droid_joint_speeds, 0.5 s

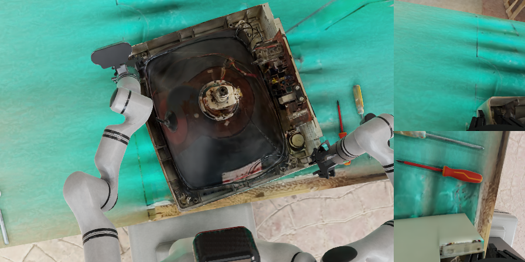R joints 16 70 -103 -92 -99 -100 279, 192 -336 114, -22 16 -96, -96 -20 19, 22. L joints -67 -109 105 37 147 58 -222, 569 134 92, 50 -3 -87, 14 -98 11, 23. Camera 253 97 1449, 7 -9 -99, -15 -99 8

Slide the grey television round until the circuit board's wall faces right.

[-0.02, -0.01, 0.01, -0.02, 0.01, -0.01, 0.02, 0.73, -0.02, -0.03, -0.03, -0.05, 0.02, -0.05, 0.04, 0.72]
